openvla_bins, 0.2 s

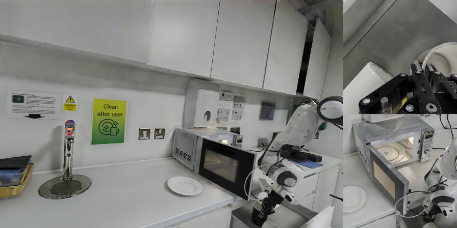R 508 570 941, -47 86 20, 31 -5 95, 9. Camera 474, 11 -99 -9

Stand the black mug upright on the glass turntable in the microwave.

135 118 125 129 124 127 0
